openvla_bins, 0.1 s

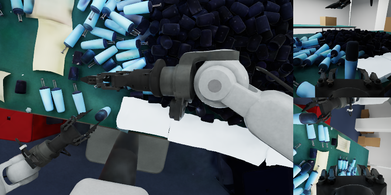R -139 -48 462, -91 -7 40, -41 18 -89, 53. L -189 70 662, 78 -61 14, 61 79 3, 53. Camera 721, 1 12 -99

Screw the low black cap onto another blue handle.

128 128 128 128 128 128 154 117 122 122 108 118 123 152
